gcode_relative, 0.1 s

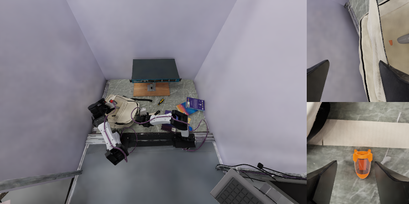R 167 80 42, 63 20 -75, 29 -96 -2, 60. L 255 410 221, 93 1 -38, -30 -58 -76, 80. Camera -180 12 975, 51 -3 -86, -2 -100 3

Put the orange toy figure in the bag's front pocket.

T1 G91 G1 X-0.6 Y0.4 Z-1.1 A0.0 B0.0 C0.0 S55.8
T2 G91 G1 X0.0 Y0.0 Z0.0 A0.0 B0.0 C0.0 S79.6
